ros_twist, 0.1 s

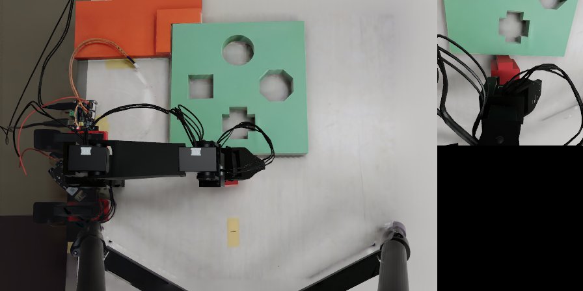R 157 1 64, 16 0 -99, 99 6 16, 45. Camera 170 -44 542, -6 15 -99, 100 -1 -6

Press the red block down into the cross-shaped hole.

twist: {linear: {x: -0.002, y: 0.000, z: 0.006}, angular: {x: 0.00, y: 0.00, z: 0.00}}
gripper: {position: 0.000}
